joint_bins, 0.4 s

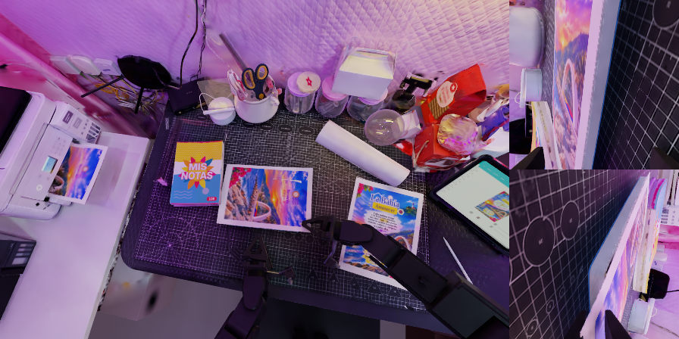R joints -22 15 61 -84 76 13 -30, 332 111 39, 10 91 -41, 3 41 91, 10. L joints -32 -26 -18 108 -59 7 -26, 258 241 39, 93 6 -36, -34 -20 -92, 60. Camera 232 195 828, 30 12 -94, 15 -99 -8

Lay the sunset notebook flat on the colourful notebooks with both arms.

131 130 125 130 125 107 126 0 128 129 128 128 128 127 128 153
